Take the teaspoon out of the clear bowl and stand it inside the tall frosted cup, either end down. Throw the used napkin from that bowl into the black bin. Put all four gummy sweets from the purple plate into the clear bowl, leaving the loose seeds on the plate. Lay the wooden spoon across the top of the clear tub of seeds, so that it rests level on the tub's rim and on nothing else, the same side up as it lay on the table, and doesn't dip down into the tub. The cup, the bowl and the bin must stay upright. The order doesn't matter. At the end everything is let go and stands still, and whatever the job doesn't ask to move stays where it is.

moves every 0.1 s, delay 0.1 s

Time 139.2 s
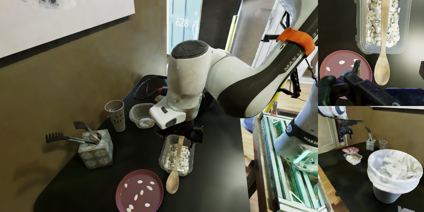C538 R511612335498599512597505476090e607478346

done
